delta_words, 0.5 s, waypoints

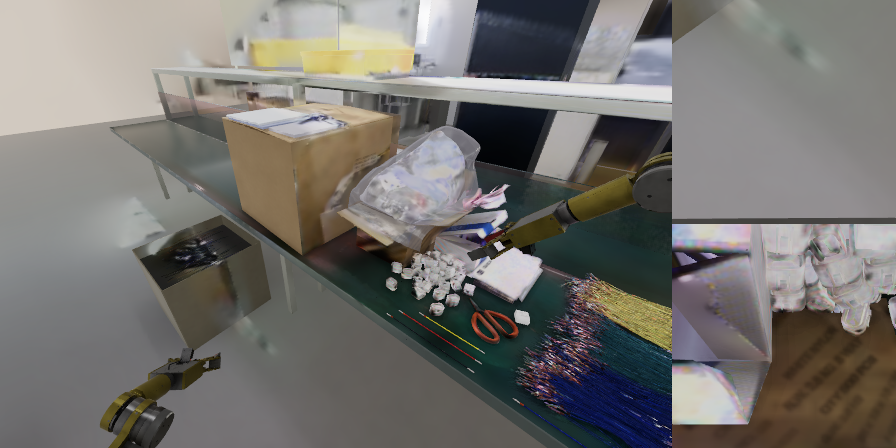R 357 425 559, -43 77 48, -74 0 -67, 83. L -426 807 515, -1 67 74, 100 -1 2, 83. Base. Camera 533, -1 53 85, 100 1 0

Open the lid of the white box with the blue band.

R left 9 up 22 away 10 tipaway 2 tipleft 2 L right 0 B500500500
